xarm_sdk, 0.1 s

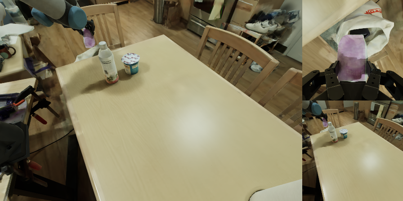R 454 496 113, 22 37 -90, -86 52 0, 53. Camera 355 -431 530, 31 55 -78, 87 -50 0
arm.set_servo_cartesian([453.5, 496.0, 113.2, 180.0, 25.3, -121.0])
arm.set_gripper_position(533)

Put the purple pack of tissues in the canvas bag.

arm.set_servo_cartesian([490.4, 592.3, 66.6, 179.7, 33.7, -122.1])
arm.set_gripper_position(132)
